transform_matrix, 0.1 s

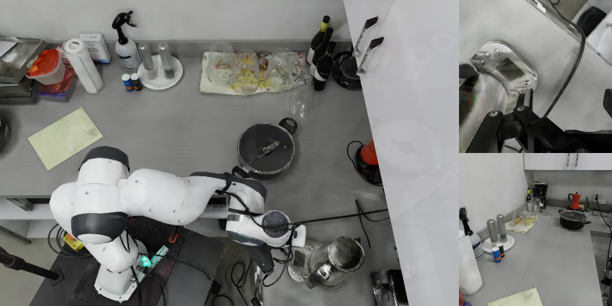R 213 -493 234, 15 -7 -99, 55 84 3, 75. Camera -122 -452 1474, 42 16 -89, 35 -94 0
matrix: -0.822 0.548 0.155 0.213 0.544 0.836 -0.068 -0.493 -0.167 0.028 -0.986 0.234; gripper: 0.075

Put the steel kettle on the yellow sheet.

matrix: -0.834 0.532 0.147 0.188 0.524 0.847 -0.095 -0.548 -0.176 -0.002 -0.984 0.247; gripper: 0.074
